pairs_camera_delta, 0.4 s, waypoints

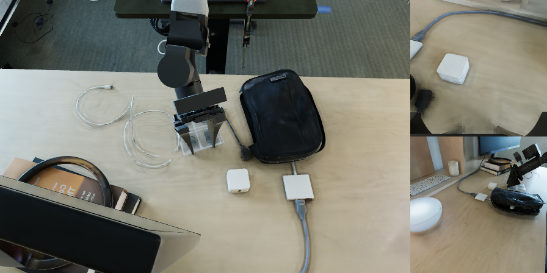R -7 23 609, 27 95 19, -94 30 -16, 48. Camera 565, 0 -46 -89

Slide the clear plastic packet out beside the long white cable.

position x=-37 y=-66 z=+32 rotation rx=+2.8 ry=-0.9 rz=-0.5 grip=+1
